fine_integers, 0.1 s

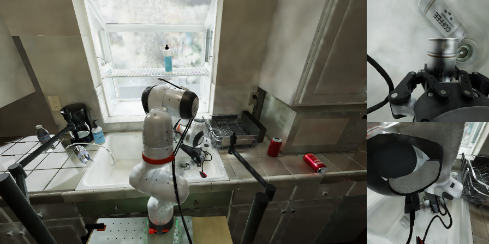R 411 -197 -81, 2 1 -100, 81 59 2, 58. Camera -478 -87 735, 88 -2 -48, -3 -100 0
41071,-19682,-8082,14092,27874,253,5835

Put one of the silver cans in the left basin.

39628,-19127,-7642,14275,28008,-38,5827
